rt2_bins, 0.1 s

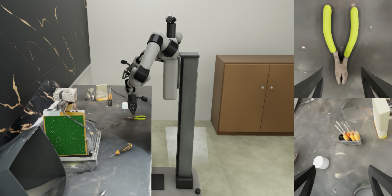R 389 -361 201, 57 56 -60, 40 -83 -40, 76. L 284 27 56, -7 0 -100, -7 100 0, 53. Base. Camera 95 1886 842, 5 -94 -34, -100 -5 0

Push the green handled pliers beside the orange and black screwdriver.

0 128 128 128 128 128 128 41 132 130 121 130 129 130 101 128 128 128
